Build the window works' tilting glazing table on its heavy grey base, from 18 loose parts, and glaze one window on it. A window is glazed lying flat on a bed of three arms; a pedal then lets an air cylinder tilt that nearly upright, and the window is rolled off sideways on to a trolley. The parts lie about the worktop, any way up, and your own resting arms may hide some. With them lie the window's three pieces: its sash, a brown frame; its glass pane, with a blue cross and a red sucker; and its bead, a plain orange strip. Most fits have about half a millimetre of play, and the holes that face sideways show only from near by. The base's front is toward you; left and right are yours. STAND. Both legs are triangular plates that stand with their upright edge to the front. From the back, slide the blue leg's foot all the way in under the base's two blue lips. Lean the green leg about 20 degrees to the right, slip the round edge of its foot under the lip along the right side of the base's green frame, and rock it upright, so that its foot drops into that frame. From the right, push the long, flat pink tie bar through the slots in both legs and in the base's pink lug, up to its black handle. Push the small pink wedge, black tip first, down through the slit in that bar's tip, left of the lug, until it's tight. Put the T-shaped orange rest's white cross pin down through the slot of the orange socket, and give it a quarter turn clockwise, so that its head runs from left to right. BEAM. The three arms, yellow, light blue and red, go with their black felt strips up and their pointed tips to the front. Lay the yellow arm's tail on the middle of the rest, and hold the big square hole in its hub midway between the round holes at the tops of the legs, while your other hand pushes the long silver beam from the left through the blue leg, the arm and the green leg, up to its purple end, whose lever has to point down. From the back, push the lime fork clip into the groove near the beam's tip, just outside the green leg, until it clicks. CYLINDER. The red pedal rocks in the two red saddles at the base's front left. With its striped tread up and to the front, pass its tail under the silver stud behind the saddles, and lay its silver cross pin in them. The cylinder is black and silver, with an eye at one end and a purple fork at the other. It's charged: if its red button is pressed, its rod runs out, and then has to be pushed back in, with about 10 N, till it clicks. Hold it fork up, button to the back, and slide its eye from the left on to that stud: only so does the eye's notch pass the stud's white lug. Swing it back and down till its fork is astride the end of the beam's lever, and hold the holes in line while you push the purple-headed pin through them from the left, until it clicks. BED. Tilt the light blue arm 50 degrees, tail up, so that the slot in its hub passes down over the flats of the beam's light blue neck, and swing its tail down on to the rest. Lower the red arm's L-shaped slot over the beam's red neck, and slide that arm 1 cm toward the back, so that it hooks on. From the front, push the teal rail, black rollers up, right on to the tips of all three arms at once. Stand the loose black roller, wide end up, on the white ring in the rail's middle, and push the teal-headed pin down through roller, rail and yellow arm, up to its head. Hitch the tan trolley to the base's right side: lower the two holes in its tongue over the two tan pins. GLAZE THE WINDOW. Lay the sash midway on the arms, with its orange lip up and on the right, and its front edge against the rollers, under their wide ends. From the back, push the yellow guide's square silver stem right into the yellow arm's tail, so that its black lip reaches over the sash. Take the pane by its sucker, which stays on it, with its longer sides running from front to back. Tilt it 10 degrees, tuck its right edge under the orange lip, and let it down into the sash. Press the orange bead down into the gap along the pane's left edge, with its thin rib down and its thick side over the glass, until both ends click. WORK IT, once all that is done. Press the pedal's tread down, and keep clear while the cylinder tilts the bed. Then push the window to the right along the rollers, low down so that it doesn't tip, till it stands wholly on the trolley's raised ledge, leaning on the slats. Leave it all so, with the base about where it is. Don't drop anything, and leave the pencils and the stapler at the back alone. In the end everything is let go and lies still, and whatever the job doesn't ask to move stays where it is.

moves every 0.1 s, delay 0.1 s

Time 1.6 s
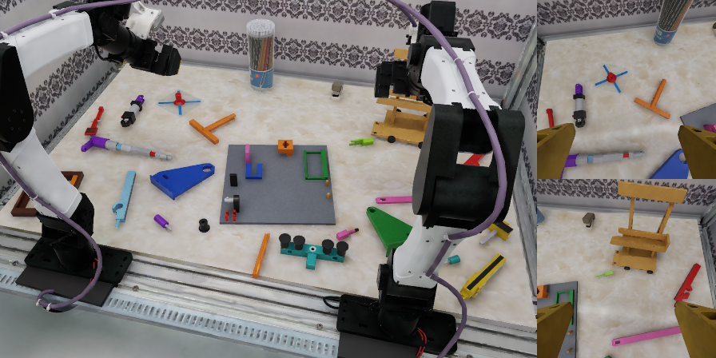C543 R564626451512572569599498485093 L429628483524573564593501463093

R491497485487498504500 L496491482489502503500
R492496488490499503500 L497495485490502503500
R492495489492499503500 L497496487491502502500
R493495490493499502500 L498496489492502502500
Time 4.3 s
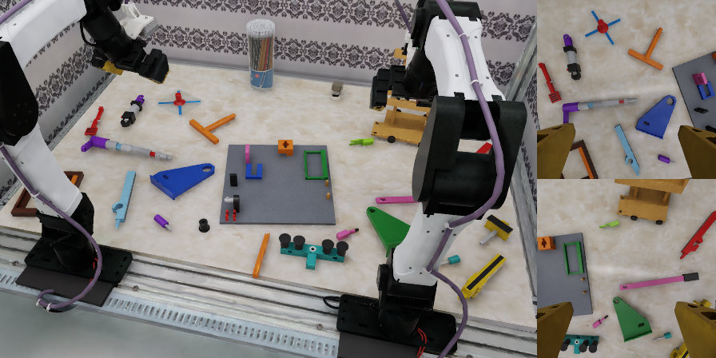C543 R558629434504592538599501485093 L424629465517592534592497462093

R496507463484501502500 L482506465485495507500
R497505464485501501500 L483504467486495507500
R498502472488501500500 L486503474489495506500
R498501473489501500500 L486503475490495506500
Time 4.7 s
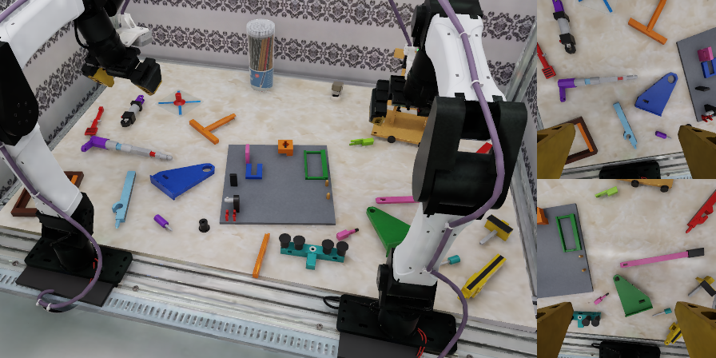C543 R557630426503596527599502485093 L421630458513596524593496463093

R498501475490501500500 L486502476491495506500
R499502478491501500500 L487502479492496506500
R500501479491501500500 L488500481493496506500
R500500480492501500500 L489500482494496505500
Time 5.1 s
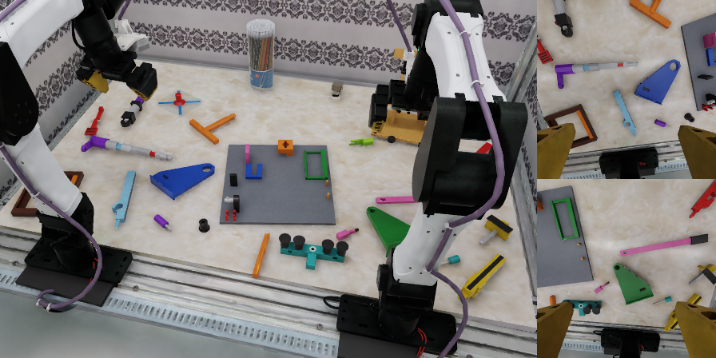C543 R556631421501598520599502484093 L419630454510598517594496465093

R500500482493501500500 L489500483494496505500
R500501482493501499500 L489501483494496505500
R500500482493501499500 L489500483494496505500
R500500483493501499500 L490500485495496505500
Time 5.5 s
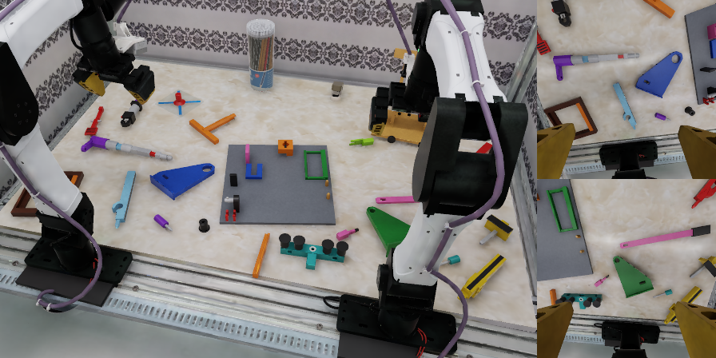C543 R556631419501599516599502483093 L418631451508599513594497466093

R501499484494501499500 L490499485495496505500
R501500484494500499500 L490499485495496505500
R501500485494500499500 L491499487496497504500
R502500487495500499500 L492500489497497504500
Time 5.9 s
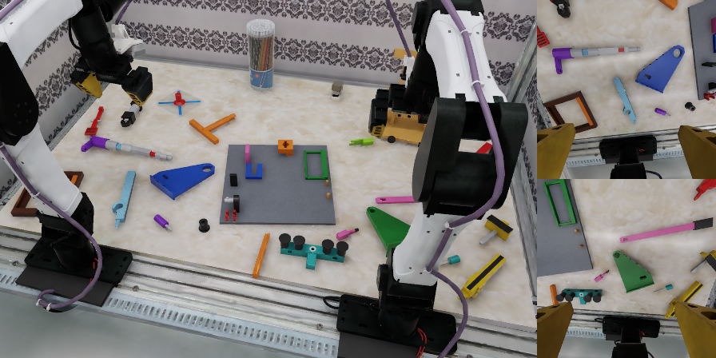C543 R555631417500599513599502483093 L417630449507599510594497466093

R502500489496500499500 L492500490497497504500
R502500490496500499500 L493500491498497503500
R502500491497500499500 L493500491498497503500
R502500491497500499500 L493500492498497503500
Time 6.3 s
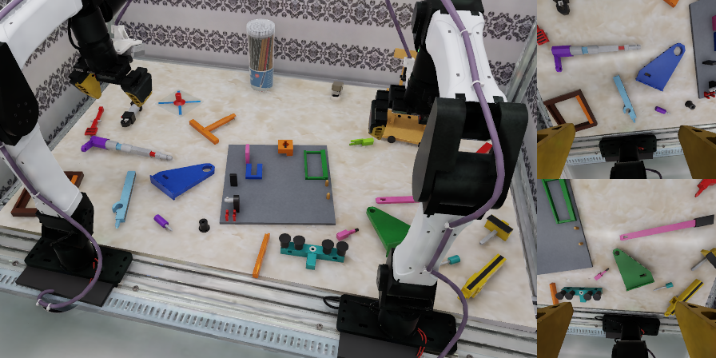C543 R555631416500599512599502483093 L417630449507599510594497467093

R502500492497500499500 L494500492498498503500
R502499494 L495500494499498502500
R502499496 L497500495
R502499498 L498500497
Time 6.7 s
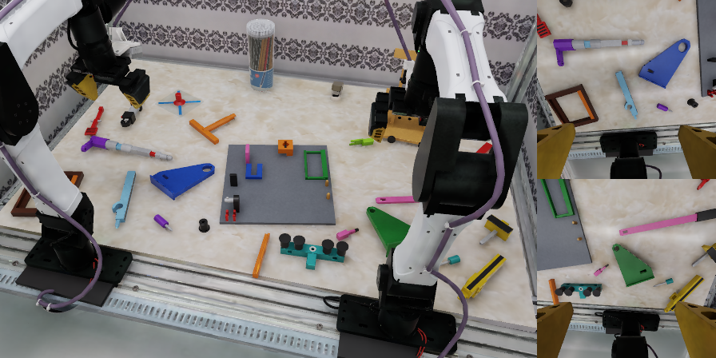C543 R555631414500600509599501483093 L416630448504600508595499469093

R502499499 L499500497
L500501498
L500502499
L500503499
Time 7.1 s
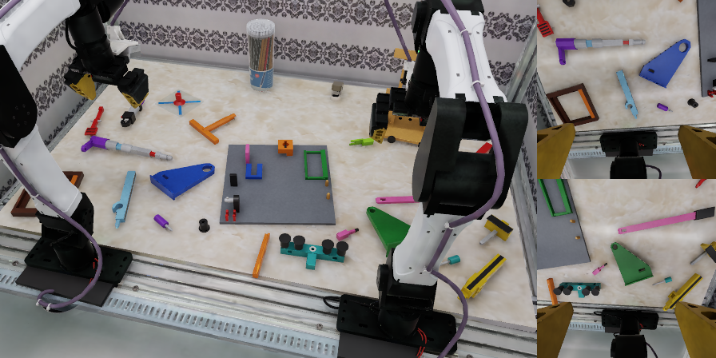C543 R556631414501600509599501483093 L416630447504600509595499469093

L500502500
hold
hold
hold
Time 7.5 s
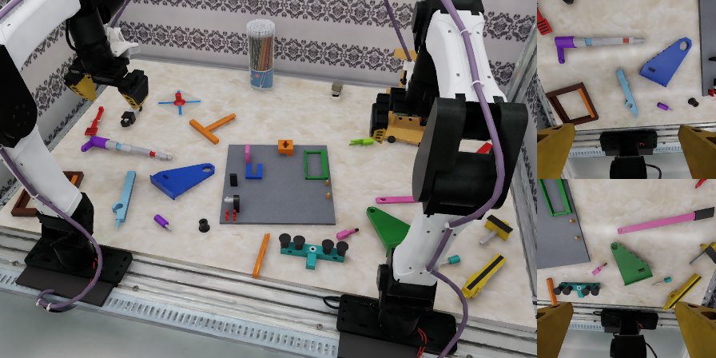C543 R556631414501600509599501483093 L415630447504600508595499469093

R504498500504499500500 L506509502501504500500
R508497500507499501500 L512518504502507499500
R513495501511496501500 L520529509505510498500
R513497504514494501500 L527532516509513496500
R510500507514492502500 L529530521512514495500
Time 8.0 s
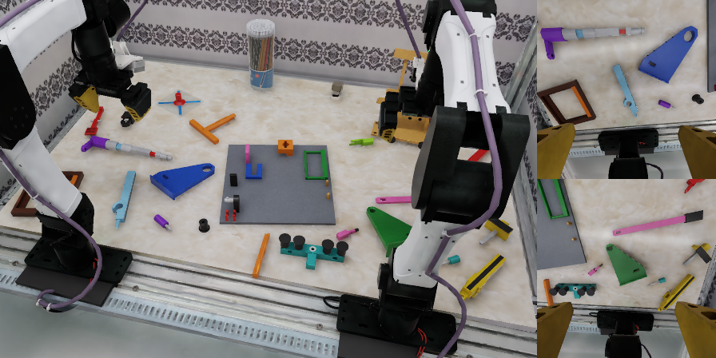C543 R560628411503599516599500484093 L418639444503600504594499465093

R508502510513492501500 L530530521514515494500
R508501511513492501500 L531531519514515494500
R507501511512493501500 L532531517514515493500
R507500510512494500500 L529531511512515493500
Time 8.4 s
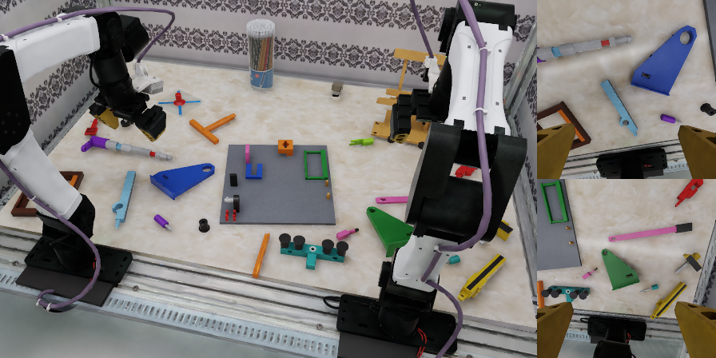C543 R564627410503597525599500488093 L423652445505600508589499454093

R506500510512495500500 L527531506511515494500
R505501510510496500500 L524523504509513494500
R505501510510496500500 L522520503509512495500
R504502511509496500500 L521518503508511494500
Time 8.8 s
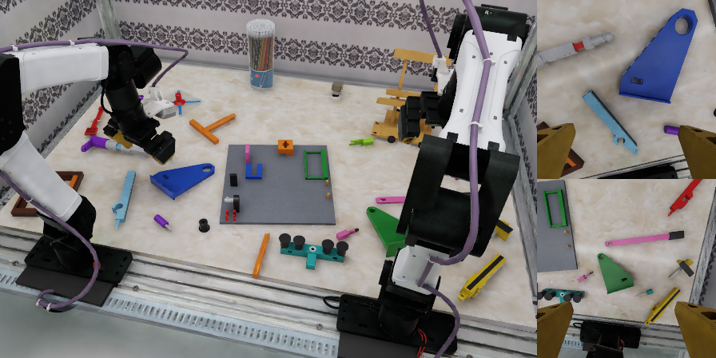C543 R567626409504595532600499491093 L427662443507599511583500445093

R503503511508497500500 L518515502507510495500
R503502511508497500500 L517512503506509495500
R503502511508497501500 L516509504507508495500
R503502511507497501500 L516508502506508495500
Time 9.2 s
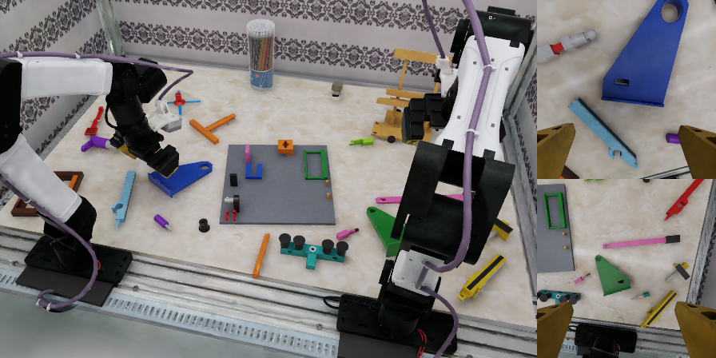C543 R568625409505594535600497492093 L428669440509599512580500440093

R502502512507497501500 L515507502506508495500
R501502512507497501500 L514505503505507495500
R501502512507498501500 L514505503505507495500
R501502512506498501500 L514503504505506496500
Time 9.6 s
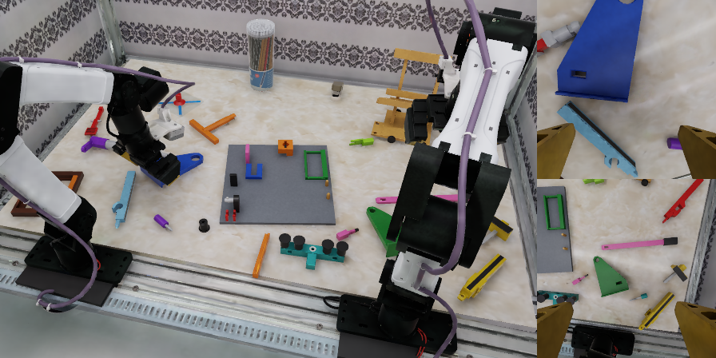C543 R569625408506593537600497493093 L429672439510599513578500438093

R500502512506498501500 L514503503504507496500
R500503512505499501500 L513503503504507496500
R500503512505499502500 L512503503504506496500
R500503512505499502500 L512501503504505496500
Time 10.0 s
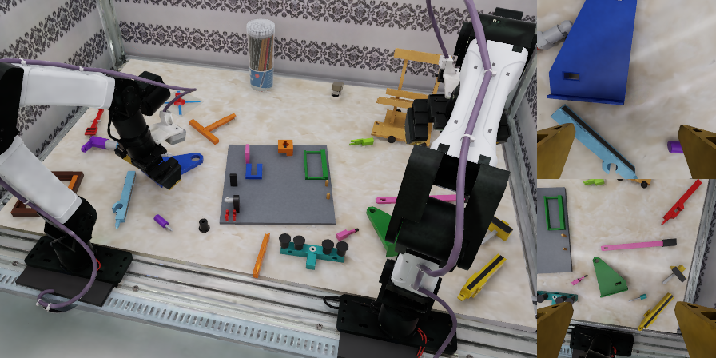C543 R569625409505592538600497494093 L429674438510599513577501436093

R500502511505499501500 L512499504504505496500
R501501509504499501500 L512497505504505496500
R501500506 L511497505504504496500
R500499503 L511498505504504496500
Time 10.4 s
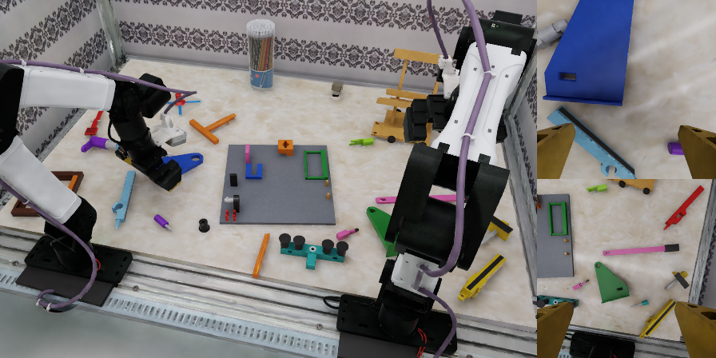C543 R569626411504591541600498494093 L430674438511598514576501435093

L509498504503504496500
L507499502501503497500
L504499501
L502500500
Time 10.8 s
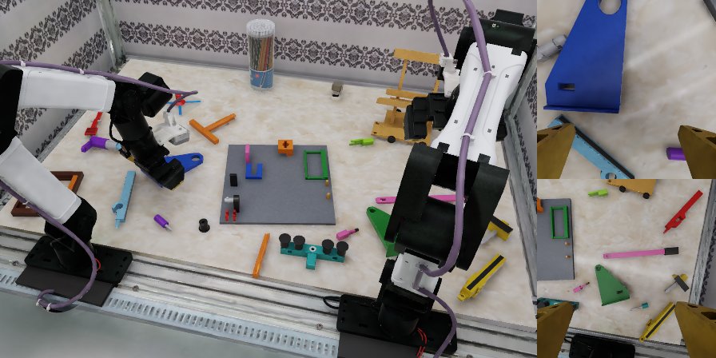C543 R569625412504591542600499494093 L432673439514598516574500433093

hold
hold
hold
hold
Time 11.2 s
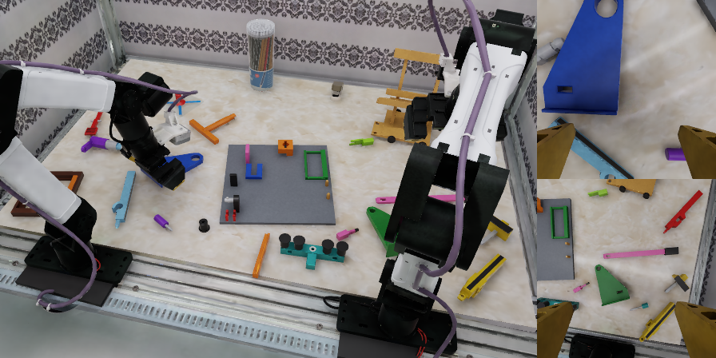C543 R569625412504591542600498494093 L433673439515598516574500432093

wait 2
L495500507
L490500514
L487499519500501501500
L487499521500503501500
L494497518501504501500
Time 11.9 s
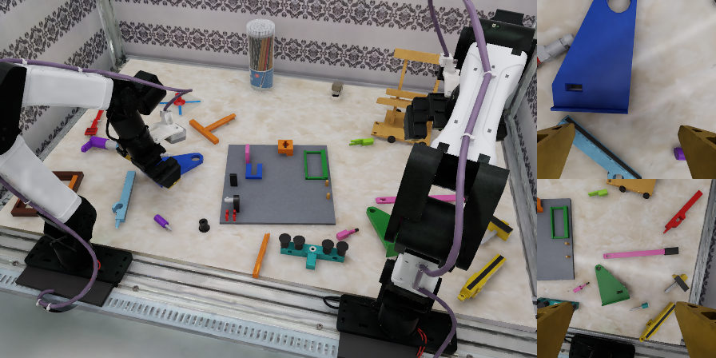C543 R569625412504591542600498494093 L429674442514598515574500433093

L496496516501503500500
L496497515
L495497515
L495497515
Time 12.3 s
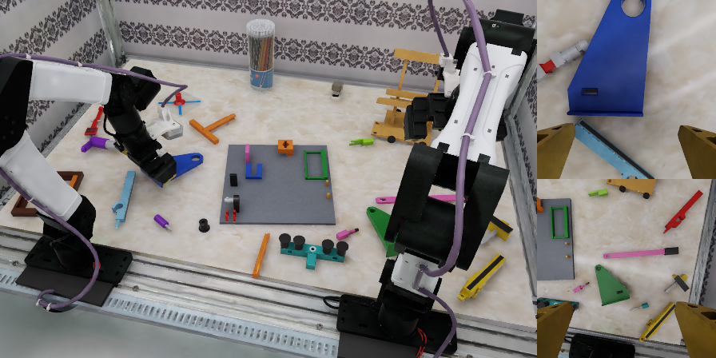C543 R569625412504591542600499494093 L427674445514598515572500431093

L496497514
L496497513
L496498513
L496498513
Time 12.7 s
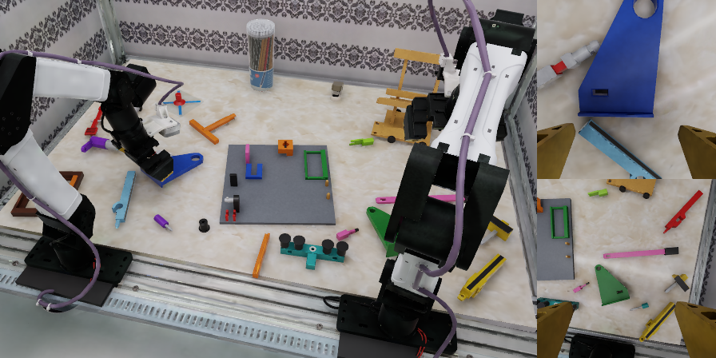C543 R569625412504591542600499494093 L425674447514598515572500430093

L498498512
L499497510
L501497508
L500497508
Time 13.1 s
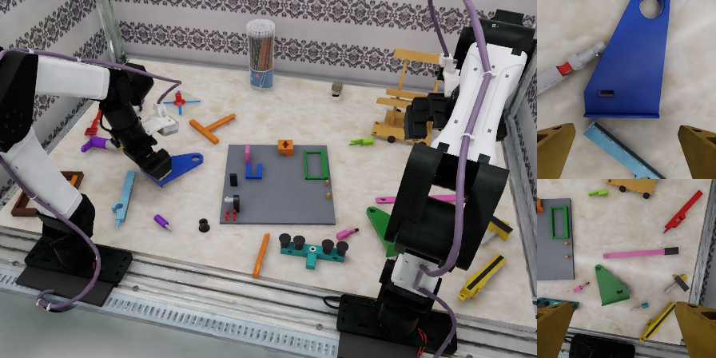C543 R569625412504591542600499494093 L424674448514598515571500430093

L500497508
L500497508
L500498506
L500500503
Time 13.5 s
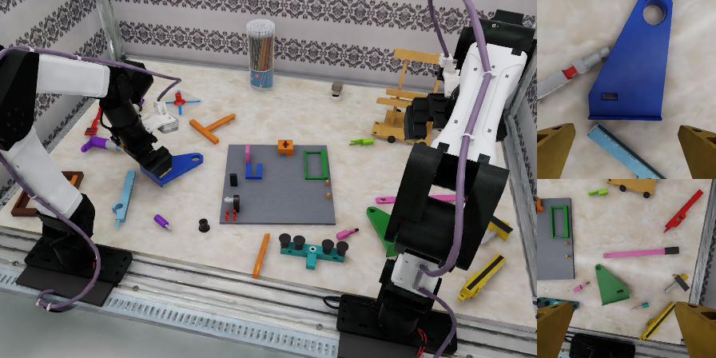C543 R569625412504591542600499494093 L425673450514598516572500430093

hold
hold
hold
hold
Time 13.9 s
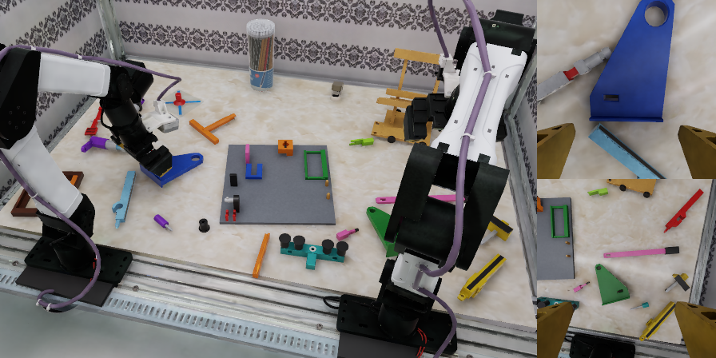C543 R569625412503591542600499494093 L425673450514598515572500431093

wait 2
L502507501
L503513502500501500500
L503513501
L503515500
L502516498
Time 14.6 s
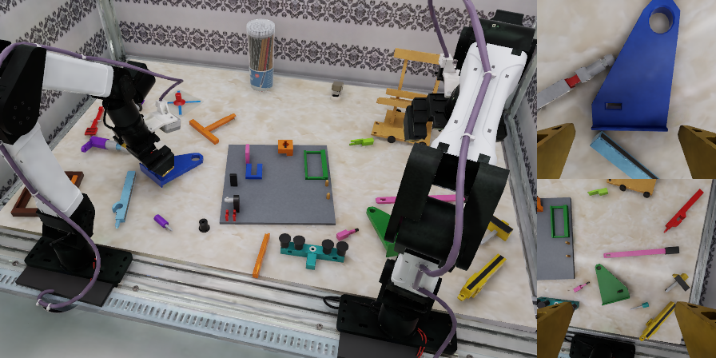C543 R569625412503591542600499494093 L425675452515597517572501431093

L501517496
L501518493
L501517492
L501517491
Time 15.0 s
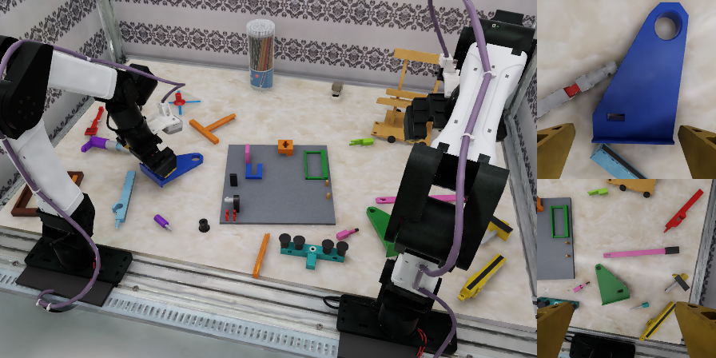C543 R569625412503591542600499494093 L426678454515597517572501431093

L500517491
L500516492
L500514491
L499512490
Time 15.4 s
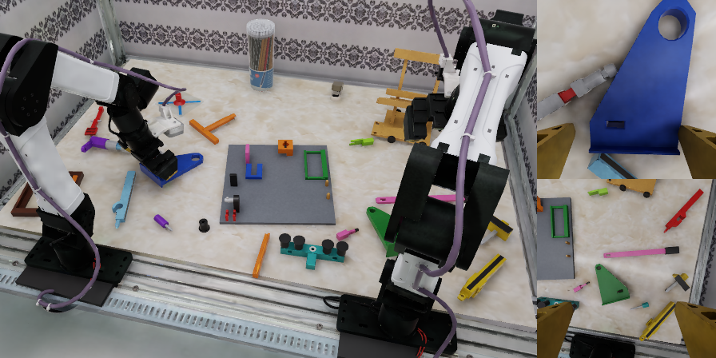C543 R569626412503591542600499494093 L426680454516597518572501430093

L498512489497500502500
L497512488497500502500
L497512488497500502500
L497512488496500502500
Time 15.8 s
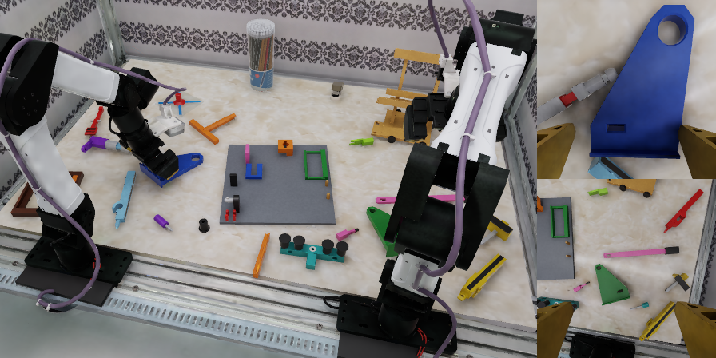C543 R569626412503591542600499494093 L427680455517597519572501430093

L496512487496500503500
L495512487496500503500
L495512487496500503500
L495511487496500503500
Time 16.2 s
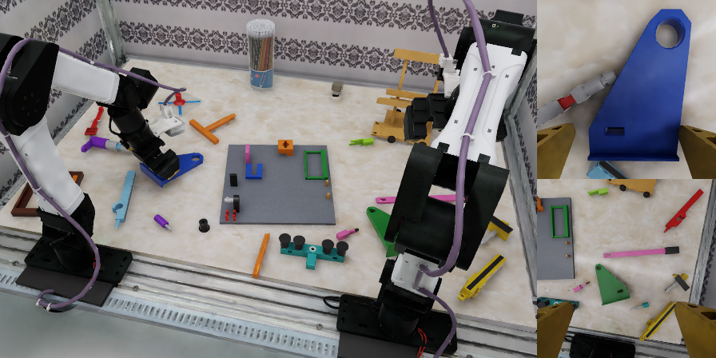C543 R569626412503591542600499494093 L428680455518596519571500430093

L494511487496500504500
L494511487496500504500
L494511487496500504500
L494511487496500504460
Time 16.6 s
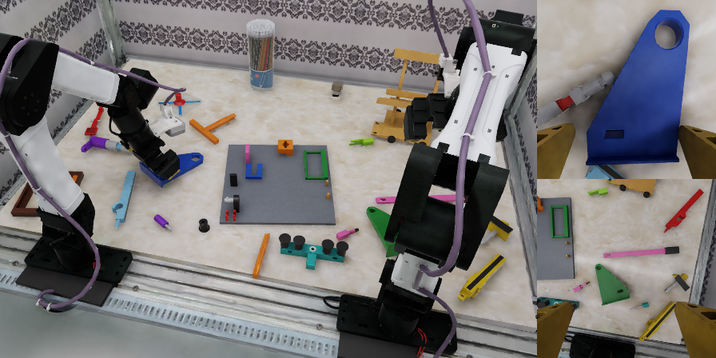C543 R569626412503591542600499494093 L428680455519596519571500430093

L493511487496500504460
L491511488496499506460
L491511486495500506460
L491511485494500506460
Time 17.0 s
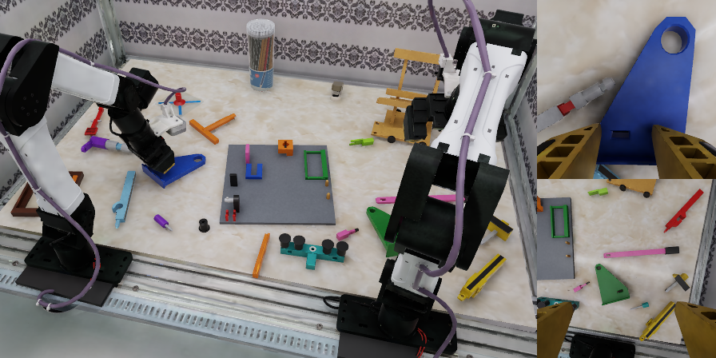C543 R569626412503591542600499494093 L429680456520596521571500430026

L490510484494500506475
L489510484494499507492
L489510485494499507500
L489510486495499507500
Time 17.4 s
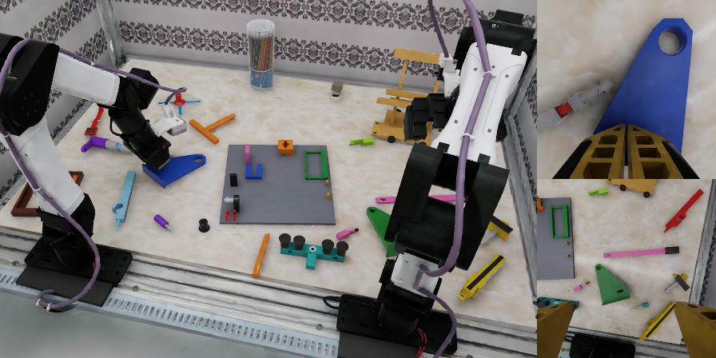C543 R569626412503591542600499494093 L429680456521596521571500430000

L489510486494499507500
L489510485494499507500
L489510485494499507500
L489510485494499507500
L489510486494499507500
L489510485494499506500
L489510485494499506500
L489510485494499506500
L489510486494499506500
L489510486494499506500
L489510485494499506500
L489510485494499506500
L489510485494499506500
L489510485494499506500
L489502485494499506540
L489494485494499506540
L489489481493499506540
L491484480493500505540
L492481482495500504540
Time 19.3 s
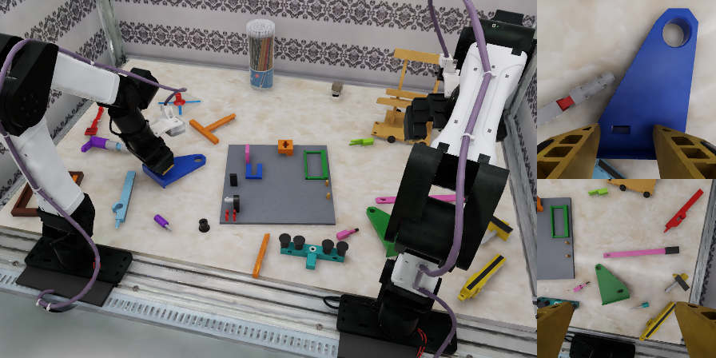C543 R569626412503591542600499494093 L427680453517597517571499430066

L494478487499500503527
L497476492501500502511
L498476495
L499480497
